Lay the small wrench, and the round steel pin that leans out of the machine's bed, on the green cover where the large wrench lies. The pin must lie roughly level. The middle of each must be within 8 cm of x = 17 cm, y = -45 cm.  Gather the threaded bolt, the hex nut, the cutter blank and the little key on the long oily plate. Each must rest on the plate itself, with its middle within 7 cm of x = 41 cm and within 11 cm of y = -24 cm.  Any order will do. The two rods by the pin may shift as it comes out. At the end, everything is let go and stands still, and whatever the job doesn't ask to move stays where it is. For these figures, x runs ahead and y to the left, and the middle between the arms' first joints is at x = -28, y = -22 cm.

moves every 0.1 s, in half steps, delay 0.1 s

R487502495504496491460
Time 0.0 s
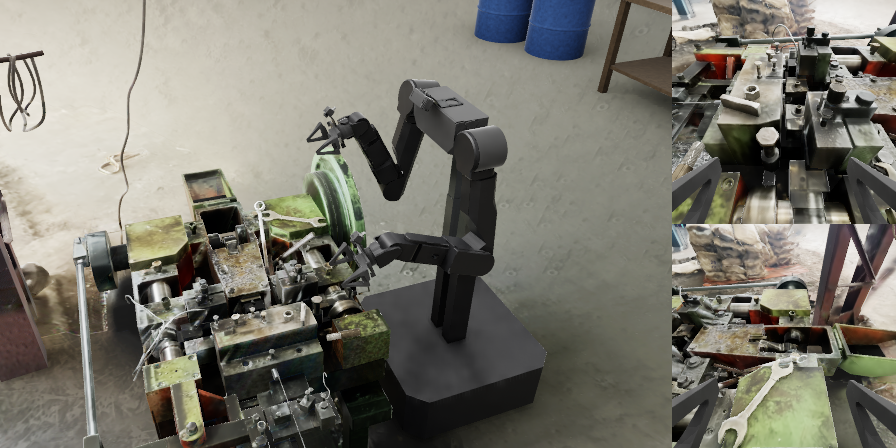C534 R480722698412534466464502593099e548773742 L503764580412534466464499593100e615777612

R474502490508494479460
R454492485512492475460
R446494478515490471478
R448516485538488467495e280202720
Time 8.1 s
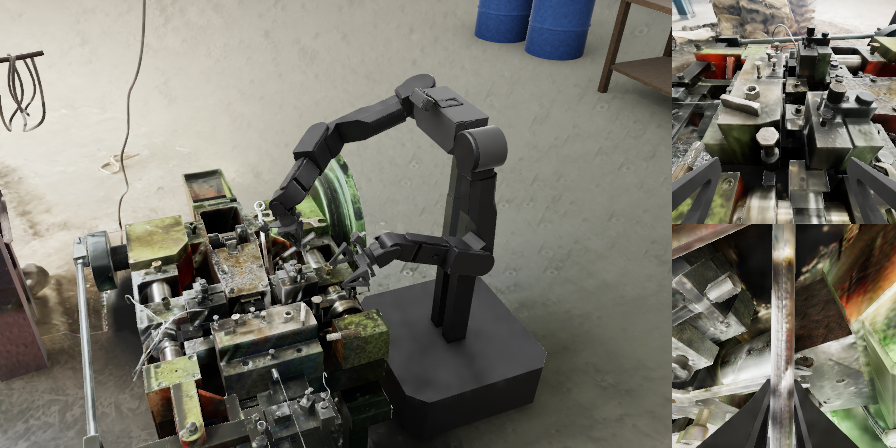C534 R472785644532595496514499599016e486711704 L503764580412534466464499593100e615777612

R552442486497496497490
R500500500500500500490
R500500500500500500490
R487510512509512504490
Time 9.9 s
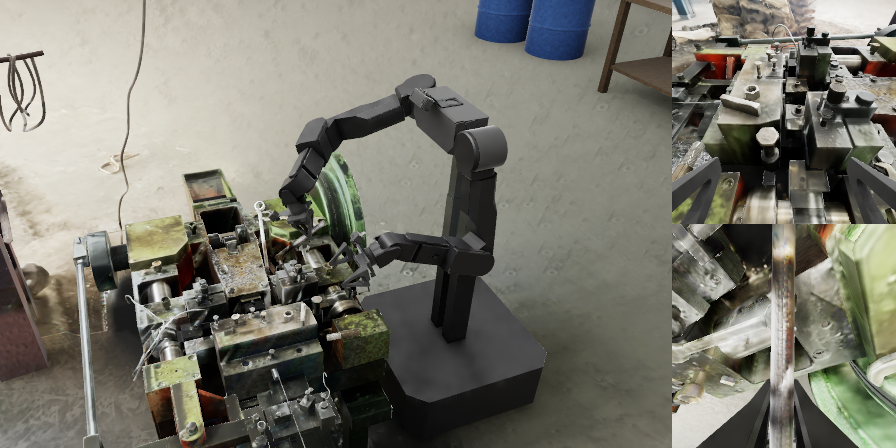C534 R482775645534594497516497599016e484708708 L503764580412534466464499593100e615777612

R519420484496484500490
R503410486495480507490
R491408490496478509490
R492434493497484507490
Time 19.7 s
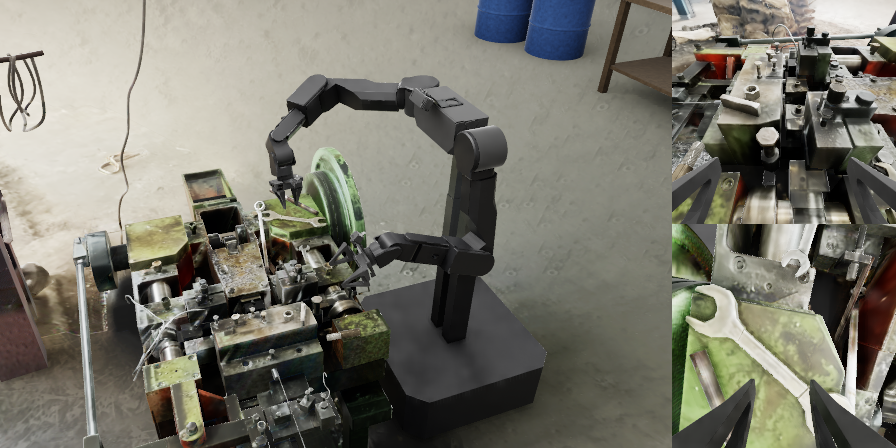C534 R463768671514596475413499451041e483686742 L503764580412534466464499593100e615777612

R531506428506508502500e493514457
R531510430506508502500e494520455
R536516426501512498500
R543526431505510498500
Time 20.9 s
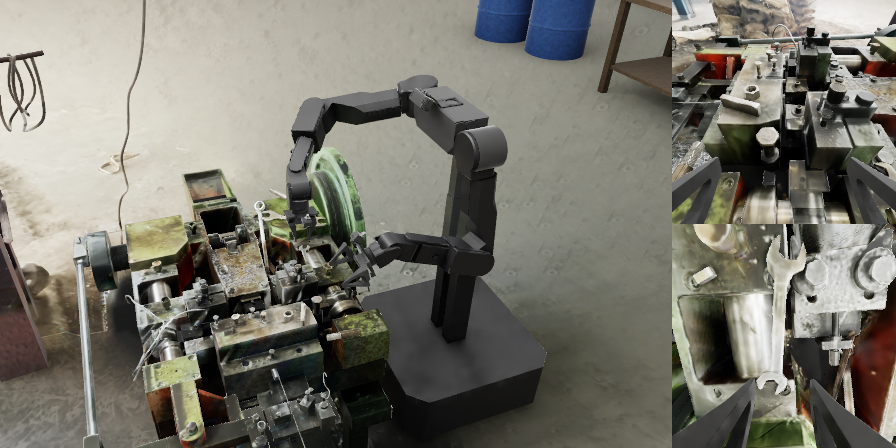C534 R473776636503598481404498474041e481696714 L503764580412534466464499593100e615777612

R521530474503504497500
R514522490
R504522500
R501524503
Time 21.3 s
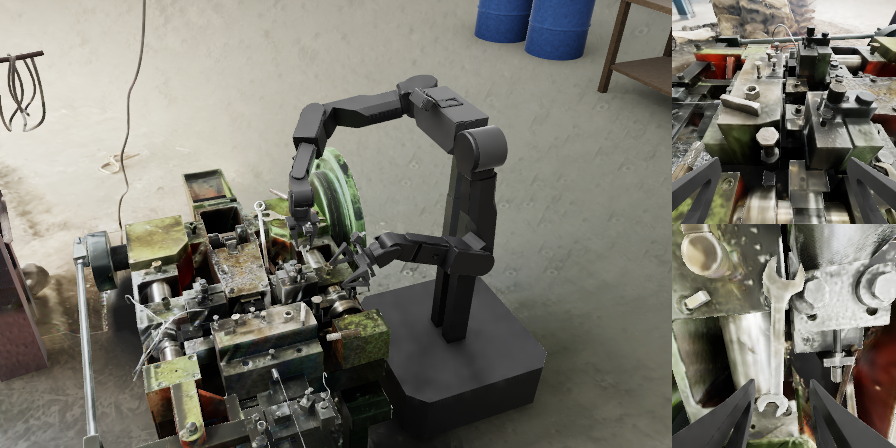C534 R475779632503598482403498475041e482698710 L503764580412534466464499593100e615777612

R504528500501504496500
R510528497
R509528499
R506528500503502499500
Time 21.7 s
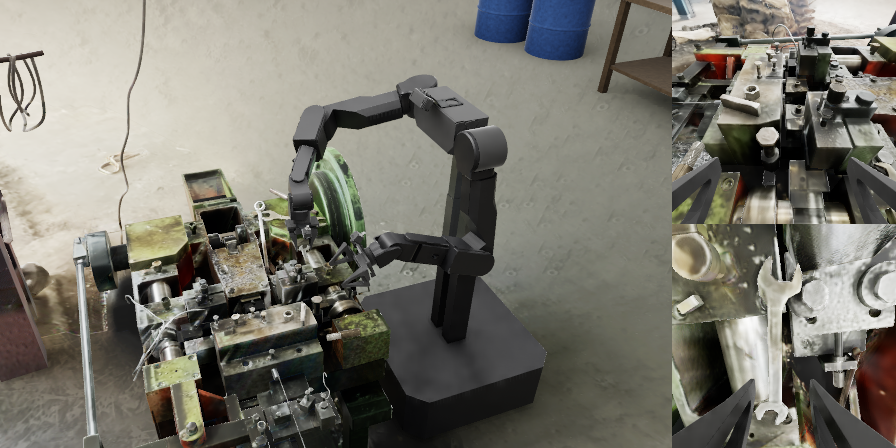C534 R476782631504598482403500476041e483699708 L503764580412534466464499593100e615777612

R504524501
R505520504
R506516507
R505514508
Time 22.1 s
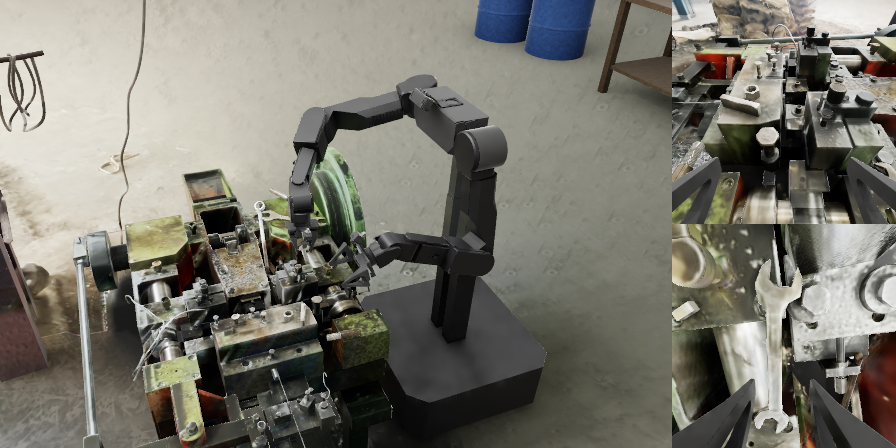C534 R476783630503598482403499477041e483701707 L503764580412534466464499593100e615777612

R505514508
R503512508
R500508504
R499502502
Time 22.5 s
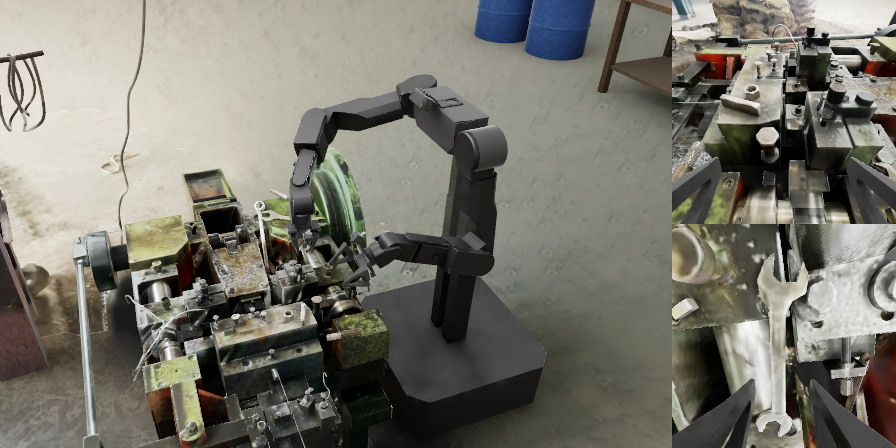C534 R476784631504598483403500477041e483701707 L503764580412534466464499593100e615777612

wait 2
R503508503
R507516505
R509522504
R507522503
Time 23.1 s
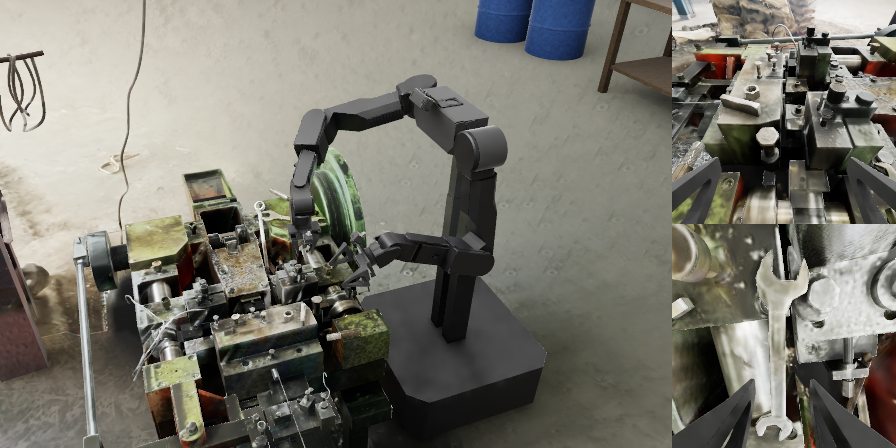C534 R477787631504598483403500477041e483702707 L503764580412534466464499593100e615777612

R502518501
R498514499
R501514496
R504516495
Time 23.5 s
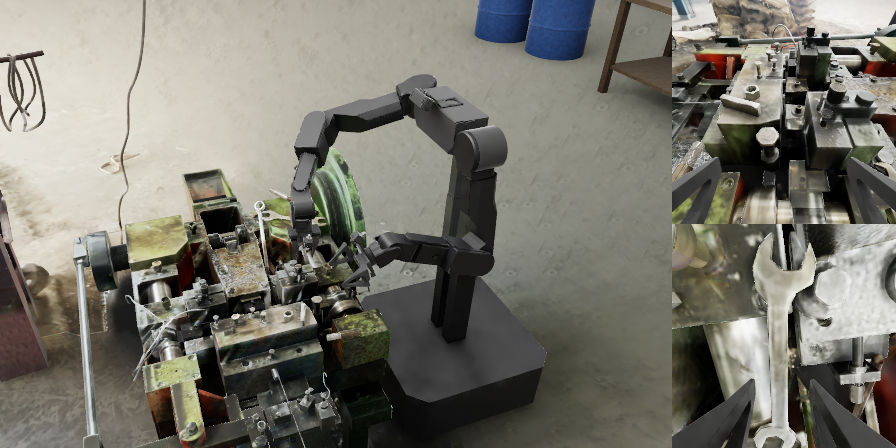C534 R476790632503598483403500478041e484704707 L503764580412534466464499593100e615777612

R504510495
R503504497
R502500494
R502498494
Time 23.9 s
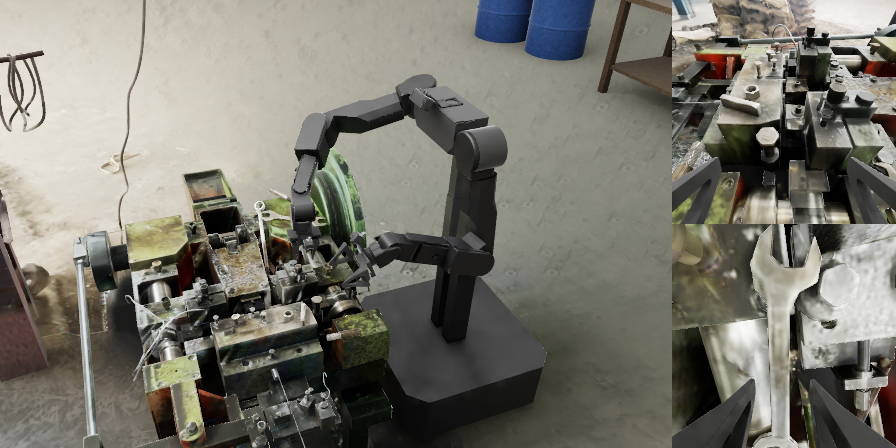C534 R477791632504599483403500478041e484705706 L503764580412534466464499593100e615777612

R502498494
R502498494
R502498494
hold
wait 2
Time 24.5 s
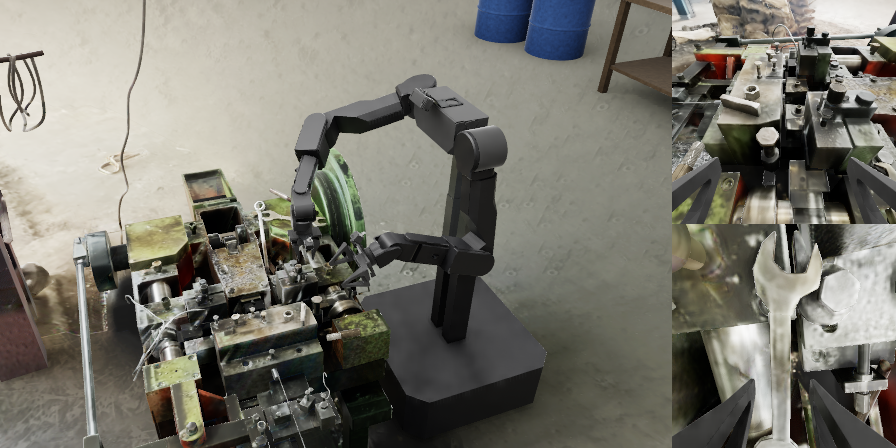C534 R477791631504598483403500477041e484705706 L503764580412534466464499593100e615777612

hold
R500500500500500500460
R500500500500500500460
R500500500500500500473
R500500500500500500488
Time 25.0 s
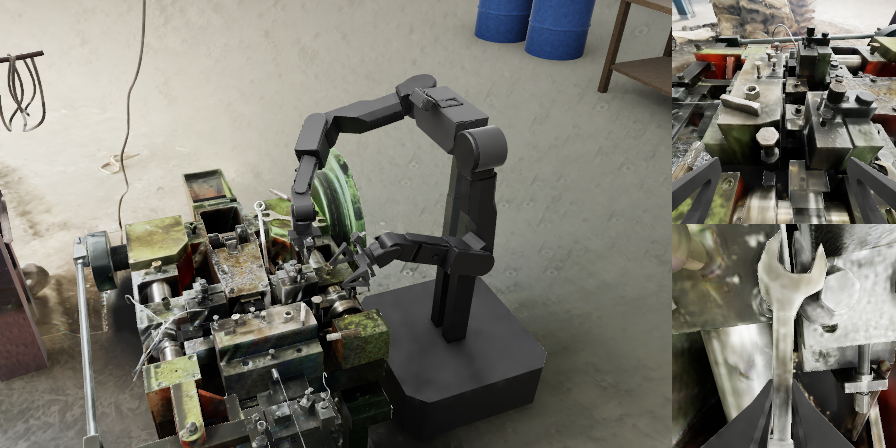C534 R477791631504598483403500477013e484705706 L503764580412534466464499593100e615777612

R500500500500500500488
R500500500500500500488
R500488500
R500476500
R501444498
R501414498
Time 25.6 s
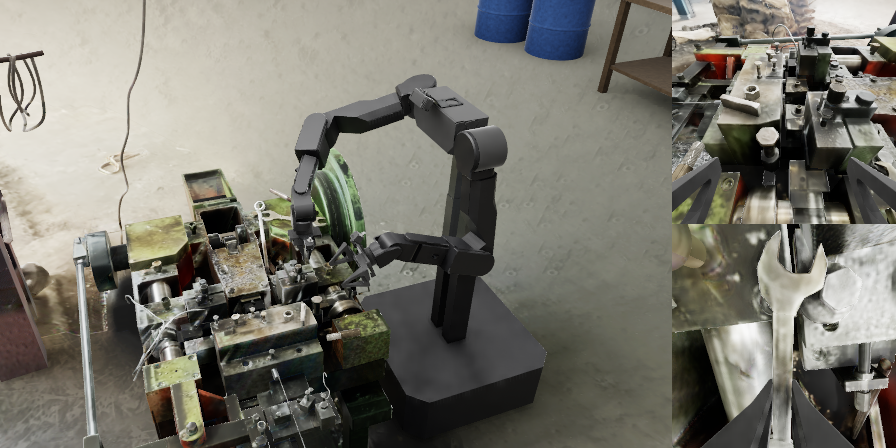C534 R478790632505599486403501477013e484704707 L503764580412534466464499593100e615777612

R491422495495500502490
R486454497494500504490
R497486503
R502492505
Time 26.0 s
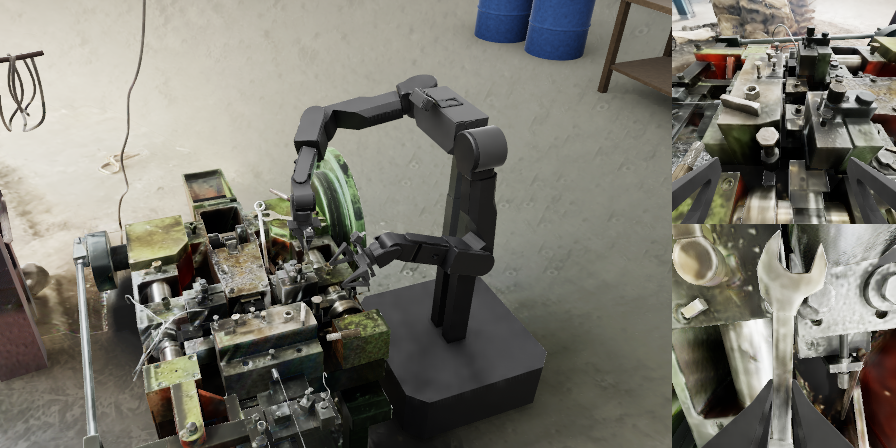C534 R477781631503599484403499477013e483699708 L503764580412534466464499593100e615777612

R500494504
R498494506
R497494503
R499494502
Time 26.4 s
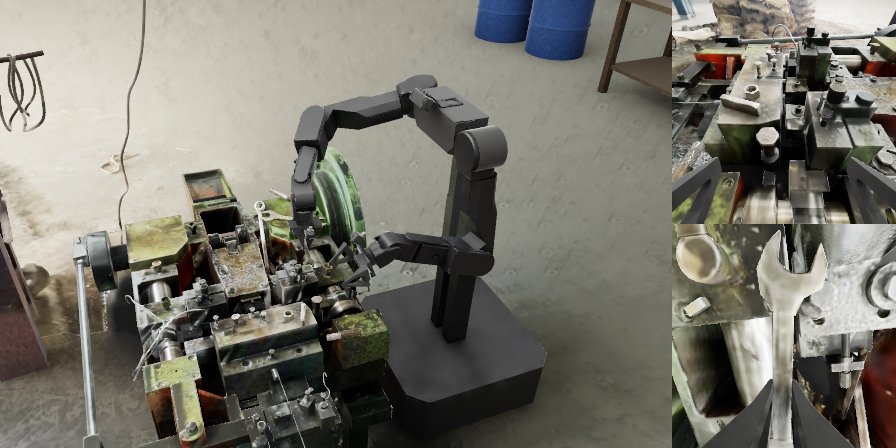C534 R477781632503599484403499477013e483699709 L503764580412534466464499593100e615777612

R501494498
R499494497
R496494499
R496496499
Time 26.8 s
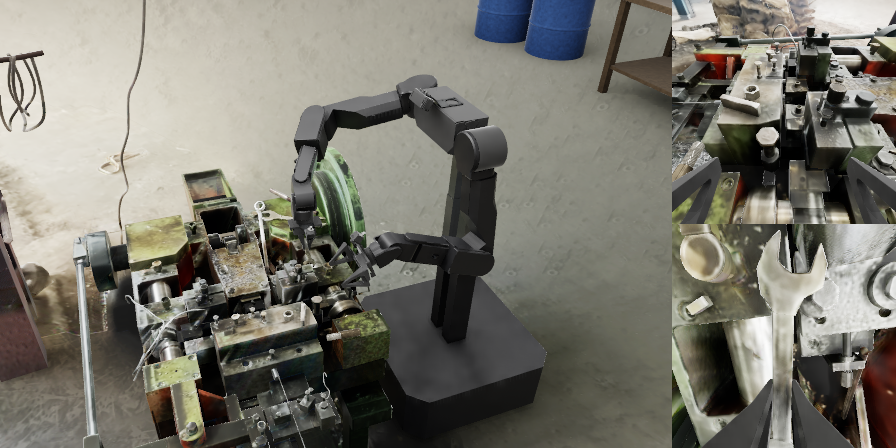C534 R478781631504599483403499476013e482699709 L503764580412534466464499593100e615777612

R496496499
R498496499
R498496499
hold
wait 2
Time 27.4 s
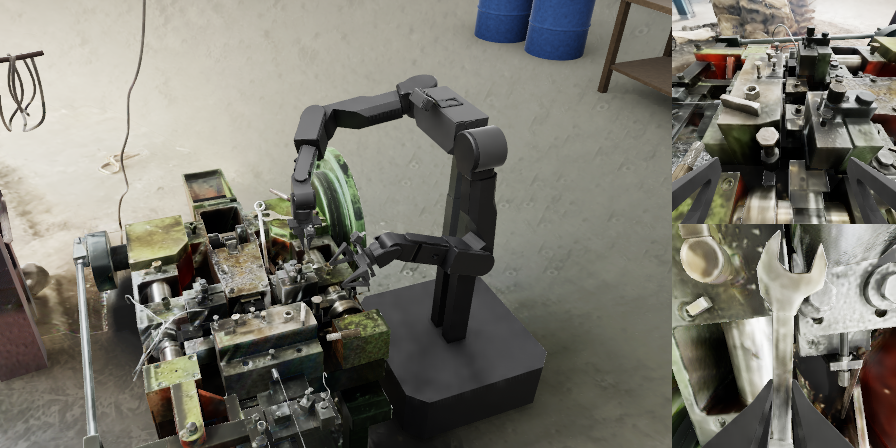C534 R477780631503598483403499477013e482698710 L503764580412534466464499593100e615777612

R494492517500496500490
R487484534501492498490
R476474553500488500490
R472472558499486502490
R474476563501484503490
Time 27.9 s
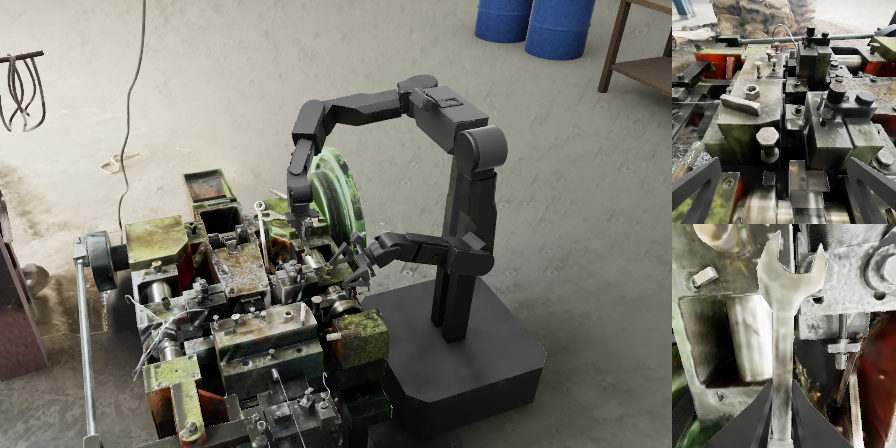C534 R474776640506598483405501469013e481695716 L503764580412534466464499593100e615777612

R473482565501484503490
R473488565501484503490e500492551
R471492570503484503490e500496551
R473496565500484500490
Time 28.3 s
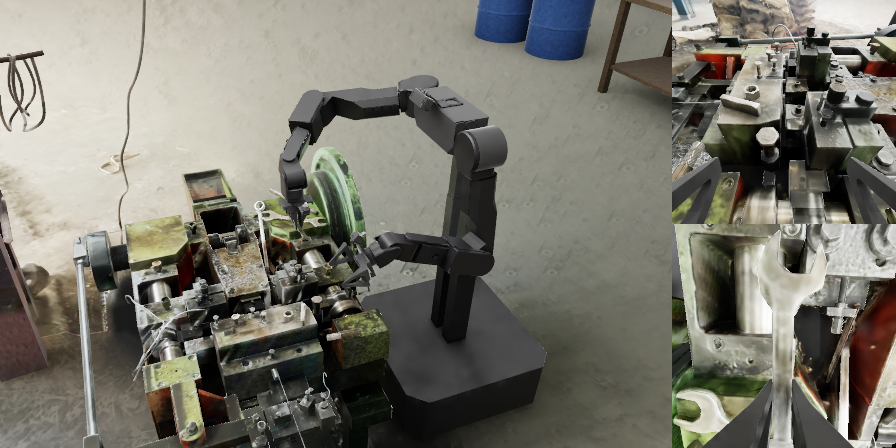C534 R469771652507598484410500457013e481691726 L503764580412534466464499593100e615777612

R473500565502484501490
R466500566501486503490
R459498570501488503490
R458502572501488503490
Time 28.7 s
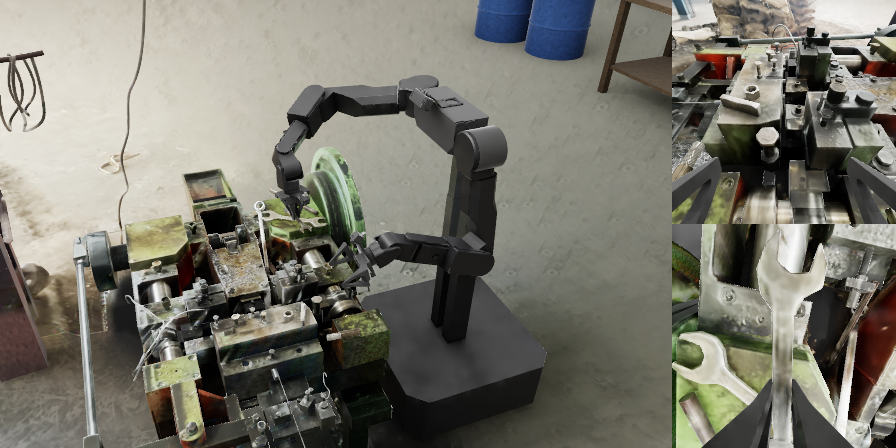C534 R466771665511598485417501445013e481690734 L503764580412534466464499593100e615777612

R459506568501488503490
R464506566502488501490
R464508568502488501490e507520537
R468510569502488501490e509522538
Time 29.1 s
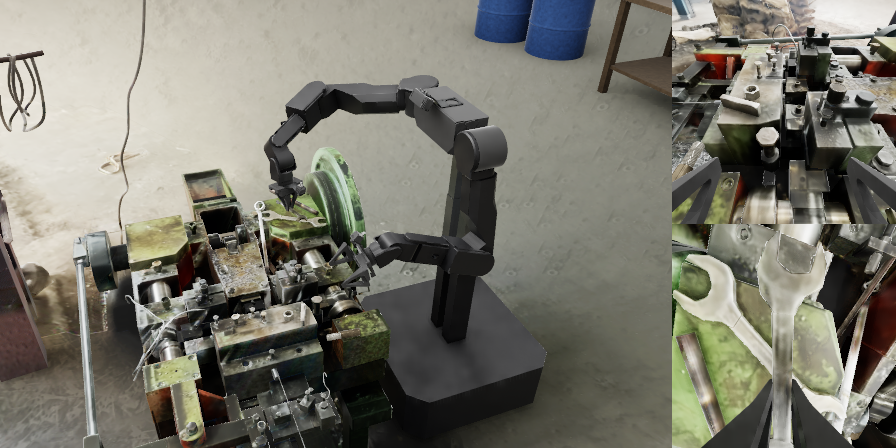C534 R459770678510599487425499434013e483690741 L503764580412534466464499593100e615777612

R474518569499490497490
R481526574501488496490
R482524566501490496490
R493522542501494496490e502488505
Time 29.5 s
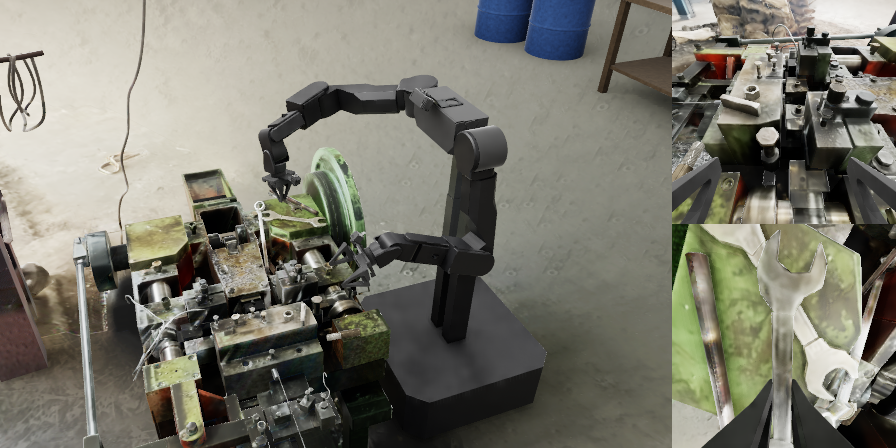C534 R452771691511599487432498427013e484691747 L503764580412534466464499593100e615777612

R499528532503494497490e498482495
R496528539507490498490
R489522534506492502490
R491520531504494500490
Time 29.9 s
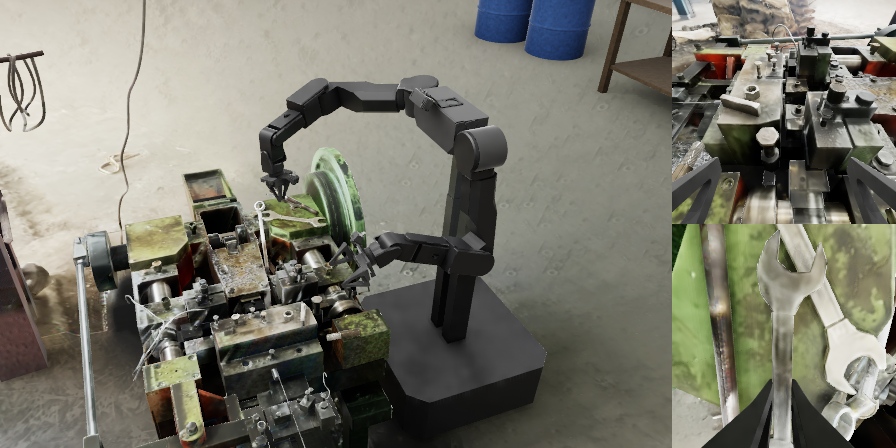C534 R451775696513598487435499424013e484690748 L503764580412534466464499593100e615777612

R496520522
R496520516
R496522511e496494488
R497526514e497496486
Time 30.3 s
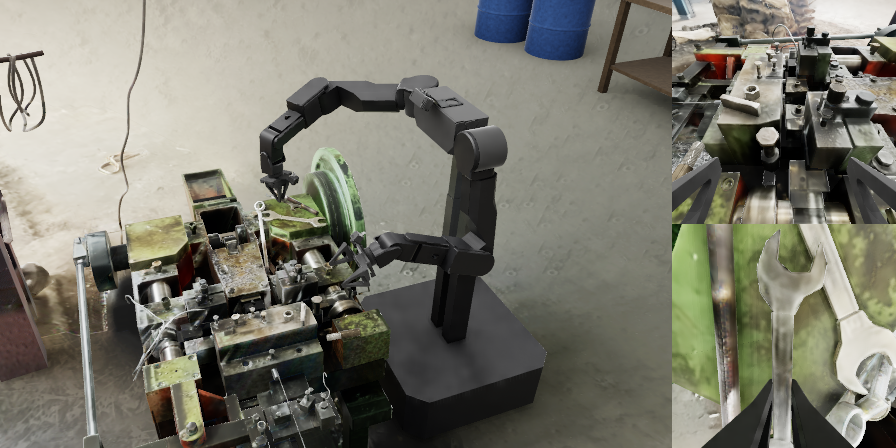C534 R451778698513598486436498423013e484689748 L503764580412534466464499593100e615777612

R496522516506500500490
R493518506
R496516505
R500514506
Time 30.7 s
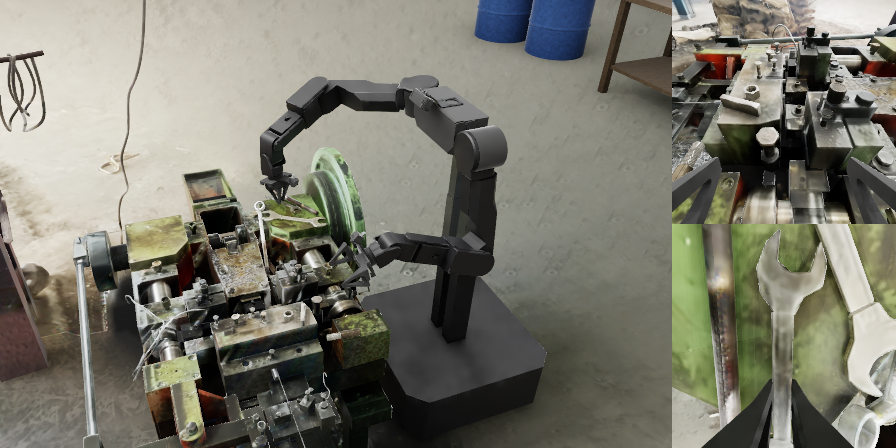C534 R450779699513598487436498423013e484689747 L503764580412534466464499593100e615777612

R500514504
R502514505
R500514504
R500514504
R501512503
R504510500
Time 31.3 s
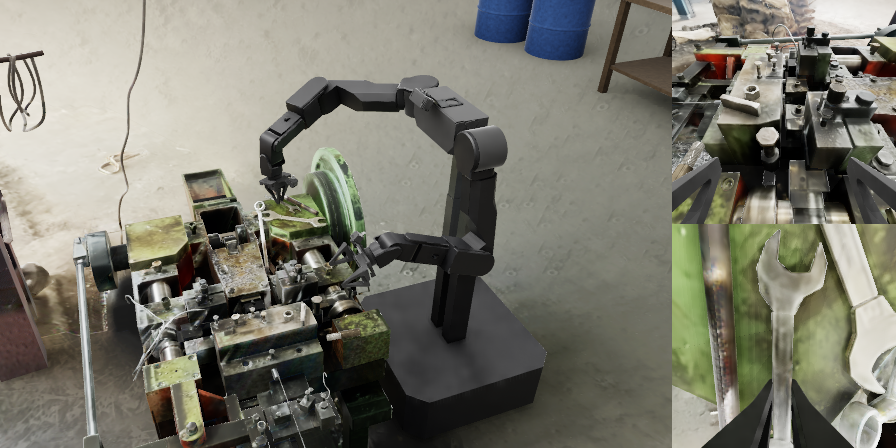C534 R450780699512599488436499423013e484689747 L503764580412534466464499593100e615777612

R506508502
R503508503
R502504501
hold
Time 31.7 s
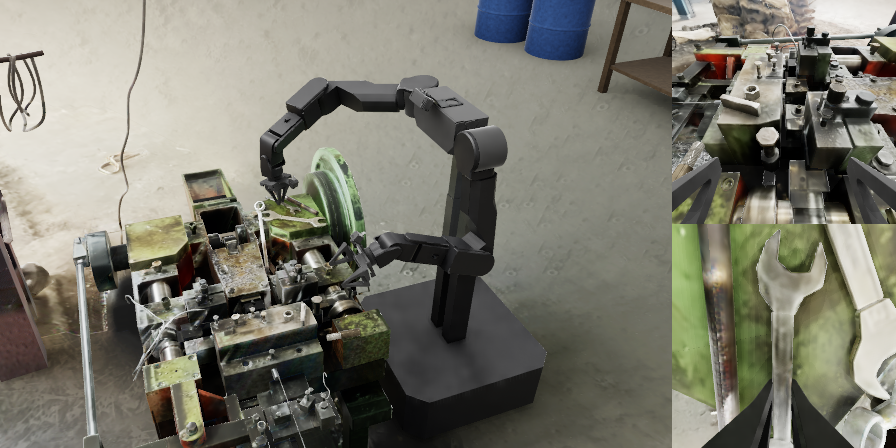C534 R450781700513599489436500423013e484689747 L503764580412534466464499593100e615777612

hold
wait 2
R502500501500500500521 L499502515503508493460
R500500500500500500521 L496504526505516487460
R502500501500500500518 L495496535504522482460
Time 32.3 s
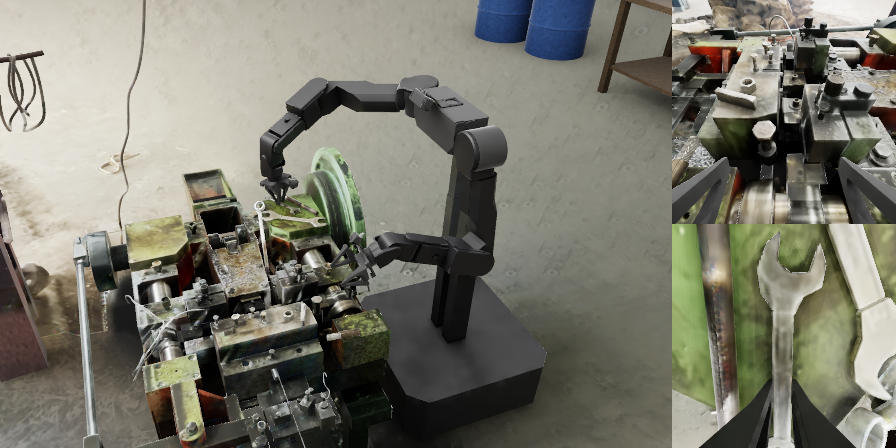C534 R450781700513599489436500423029e484689746 L503767582413541472468498595065e615777611

L493488542503526482468
R500480500 L487480546500528483484
R502460501 L489486547501528481500
R499444497 L489486547501528481500
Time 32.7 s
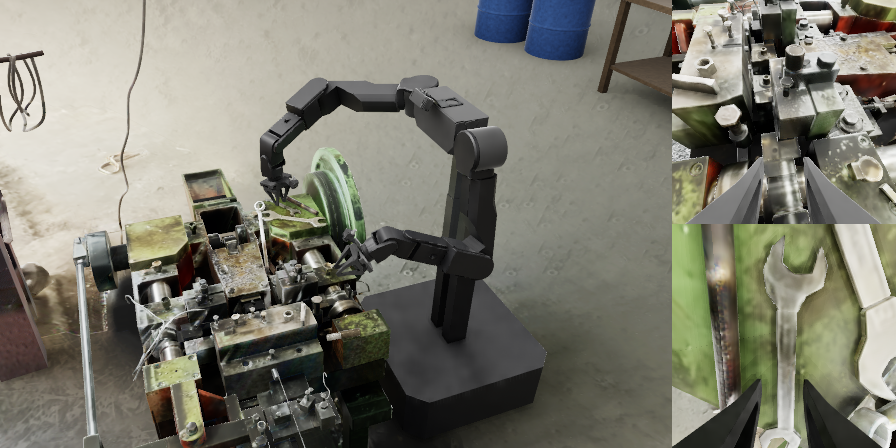C534 R452781701515598491436503423032e484688747 L503768592418557490486498599032e612776605

R489428494495498502500 L491486546499528480500
R484418498494500504500e507440511 L491488546497528480500
R484414503e507434509 L489490545495528479500
R481414510500500504540 L489492547495528479500
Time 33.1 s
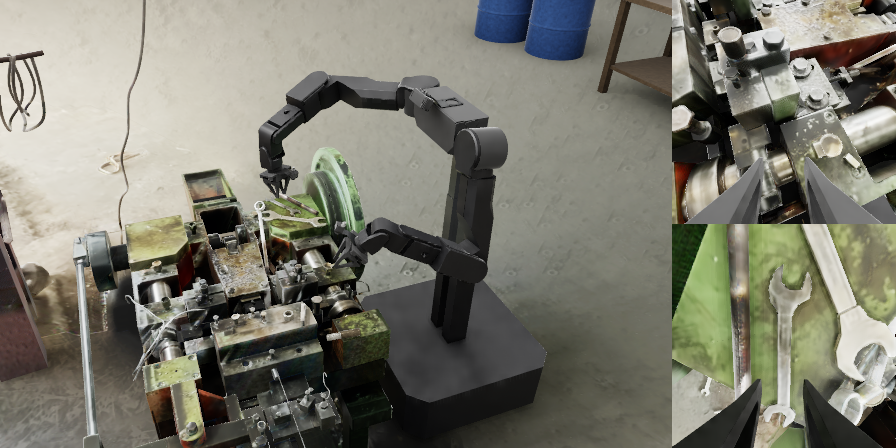C534 R450768699514598489437500423032e484681747 L502768602429570505505498600032e605774598

R481422512499500502540 L487496544495528479500
R483436511499500504540 L490500543495528479500e452470441
R480444514502500505536 L491508541492528476500e449462432
R488462508501500503525e506458496 L493514536486528474500
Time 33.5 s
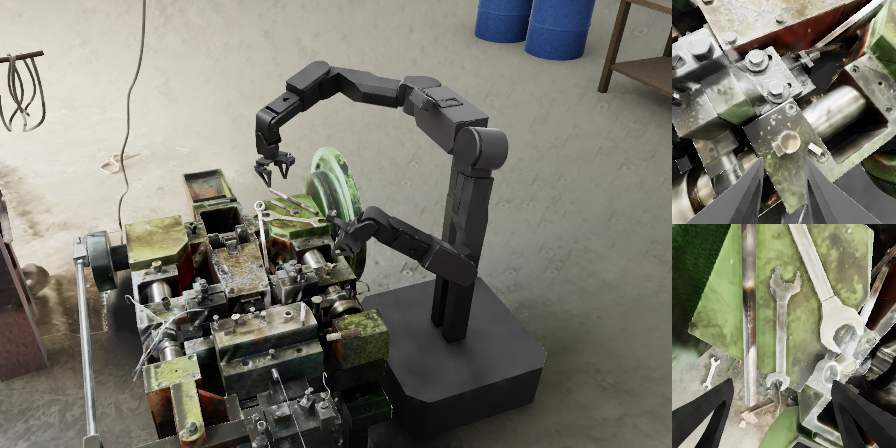C534 R448757700515598488437501422089e485673748 L501767612443580515525500597032e595769590

R488480508500502504511e505466493 L488512543490526475500
R494486504 L490518543493524478500e442438422
R496488499 L496524518486522482500e453440427
R495486496 L497526507489514485500
